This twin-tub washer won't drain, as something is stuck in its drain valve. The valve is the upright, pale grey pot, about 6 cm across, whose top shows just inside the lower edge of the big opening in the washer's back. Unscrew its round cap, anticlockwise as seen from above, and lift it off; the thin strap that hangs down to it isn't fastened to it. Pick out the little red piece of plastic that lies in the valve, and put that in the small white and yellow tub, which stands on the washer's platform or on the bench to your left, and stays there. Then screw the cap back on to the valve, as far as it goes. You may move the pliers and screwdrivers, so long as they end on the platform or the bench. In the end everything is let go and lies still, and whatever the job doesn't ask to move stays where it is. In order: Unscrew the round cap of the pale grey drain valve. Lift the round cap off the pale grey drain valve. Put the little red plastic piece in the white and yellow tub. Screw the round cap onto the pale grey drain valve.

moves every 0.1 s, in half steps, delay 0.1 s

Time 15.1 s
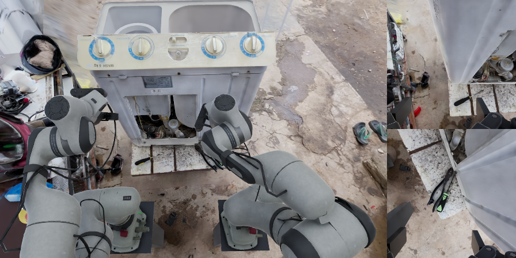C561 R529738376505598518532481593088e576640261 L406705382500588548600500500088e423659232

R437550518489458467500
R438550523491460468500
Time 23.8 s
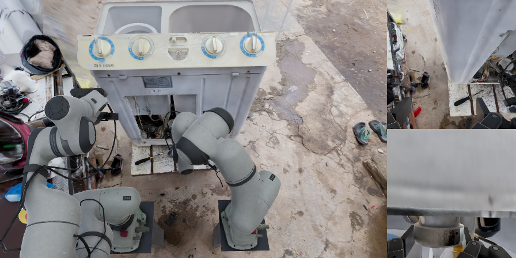C561 R472790426472524593404501471065e512661336 L406705382500588548600500500088e423659232

R500502500500490500490
hold
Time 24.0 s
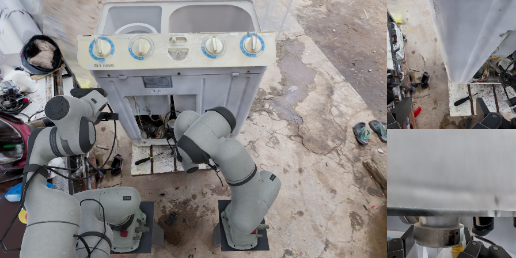C561 R472790426466524591407500465065e513660337 L406705382500588548600500500088e423659232

hold
hold
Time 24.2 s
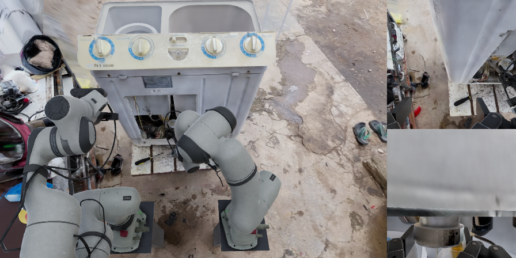C561 R472790426465524591407500464065e513660337 L406705382500588548600500500088e423659232

hold
R500496500 L508500489501492498460
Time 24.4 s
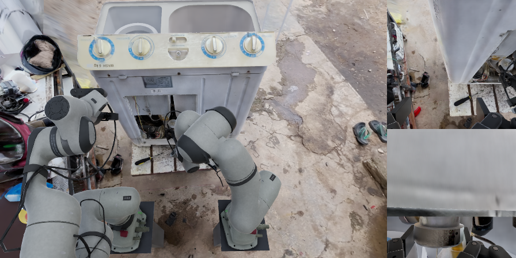C561 R472790426465524591407500464065e513660337 L406705382500588548600500500088e423659232

R500492500 L517502478504484495460
R500482500 L528504469505472494460
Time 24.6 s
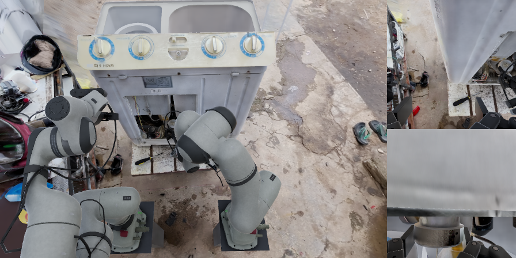C561 R472790426465524591407500464065e513660337 L408705381499588548600499504081e424661231

R500474500 L531504465503466492460
R500472500 L537506467502462491460
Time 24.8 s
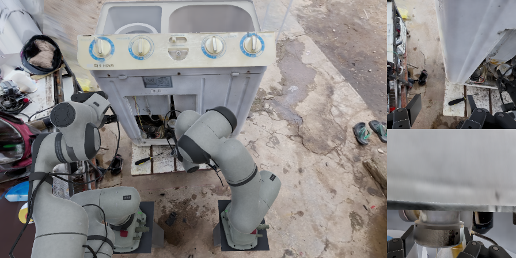C561 R471788426466524591407500464065e513659336 L410705377496587550599495515060e427666227

R500478500e503482480 L541506468502458487465
R501484496500502500490e496488479 L545512473504454488475
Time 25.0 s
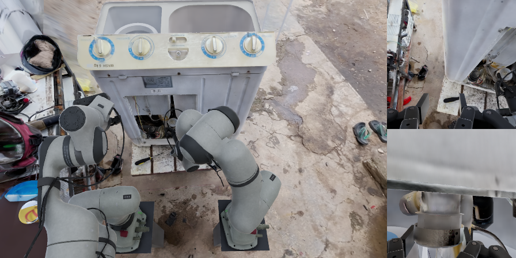C561 R472786426466524591407501464065e514657335 L414705374493587549595491529040e432671224

R502488491 L546516475504452488485
R501490478499506502490 L549520481506450489495
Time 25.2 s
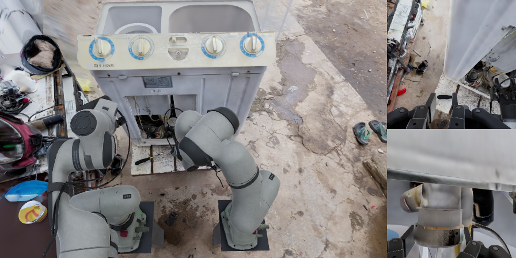C561 R471785426466524591406500465065e514656333 L419707371489586549588486545023e436676222

R505490474500510500490 L549522484507452488500
R501488456500512500490 L552530491507452488500
